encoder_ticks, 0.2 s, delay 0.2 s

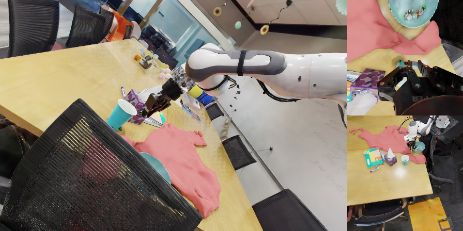R joints 11 37 -3 -93 9 133 -17, 696 119 179, 4 9 -100, -32 95 7, 24. Camera 178 600 453, 62 -73 -28, -43 -62 66
2173,2471,2014,991,2146,3561,1857,24

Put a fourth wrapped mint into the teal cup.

2160,2652,2018,1287,2118,3503,1806,0
